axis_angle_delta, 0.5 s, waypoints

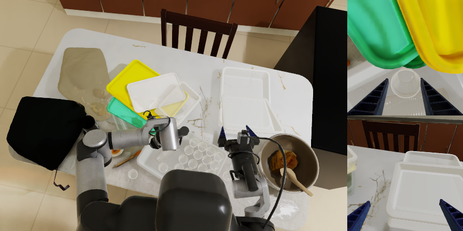R 441 -224 173, 95 14 -28, 16 -99 3, 103. L 384 97 47, 21 18 -96, 64 -77 0, 49. Camera 38 22 1218, 38 2 -92, 10 -99 2

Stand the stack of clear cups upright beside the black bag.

left position: -1.6 -0.4 4.4; rotation: -0.02 0.01 -1.00 24.4; gripper: 5.8
